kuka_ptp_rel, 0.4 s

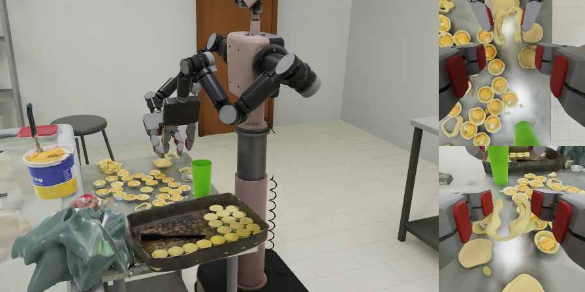R joints -65 68 -146 58 -62 54 -109, 380 -25 112, -2 91 -41, 100 0 -3, 58. L joints -129 -111 134 -97 -33 115 20, 370 44 161, 1 -42 -91, -100 1 -2, 84. Torso joints 206. Base. Camera 815 1849 845, -31 -89 -34, -94 33 0

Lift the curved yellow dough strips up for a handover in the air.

R: PTP_REL {A1 -0.01, A2 -0.76, A3 -0.84, A4 4.98, A5 -1.01, A6 -2.33, A7 3.63}
R: GRIP(57.5)
L: GRIP(85.9)
